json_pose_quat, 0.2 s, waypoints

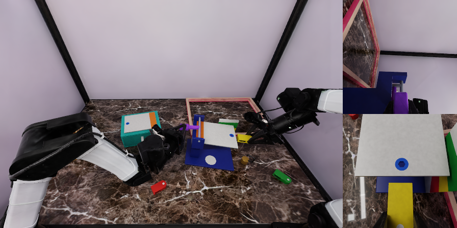R 282 -297 141, 11 65 -75, 98 -17 -1, 27. L 320 -43 159, 83 -56 4, 2 10 99, 14. Camera -89 1 581, 76 1 -65, 0 -100 -1
{"right": {"position": [0.282, -0.297, 0.141], "rotation": [0.229, -0.718, -0.601, -0.266], "gripper": 0.027}, "left": {"position": [0.320, -0.043, 0.159], "rotation": [0.653, 0.596, 0.352, 0.307], "gripper": 0.014}}

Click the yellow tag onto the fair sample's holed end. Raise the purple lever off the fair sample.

{"right": {"position": [0.284, -0.296, 0.144], "rotation": [0.230, -0.715, -0.602, -0.273], "gripper": 0.000}, "left": {"rotation": [0.652, 0.596, 0.352, 0.308], "gripper": 0.005}}
